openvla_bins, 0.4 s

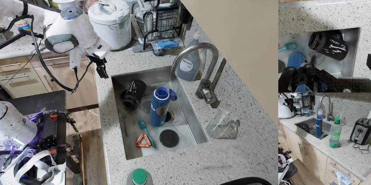R -162 -109 908, 18 45 87, -17 -86 48, 88. Camera 822, 0 -62 -79

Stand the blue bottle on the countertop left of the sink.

211 152 102 120 131 101 255
